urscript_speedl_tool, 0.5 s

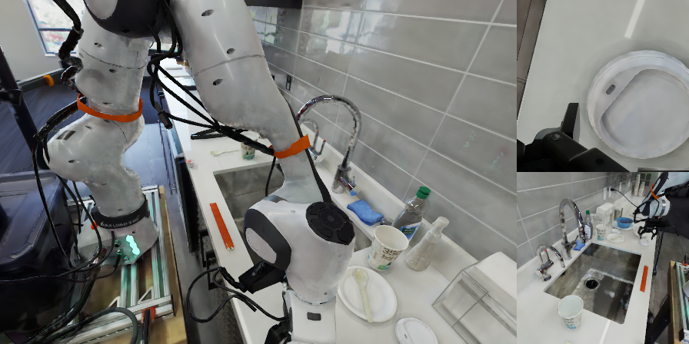R 106 586 247, -3 100 -1, 76 2 65, 88. Camera 628, 3 56 83, 100 -6 0

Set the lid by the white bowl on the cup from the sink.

speedl(in_tool([-0.003, 0.002, 0.026, 0.00, -0.01, -0.01]), a=5)
rq_move(0)
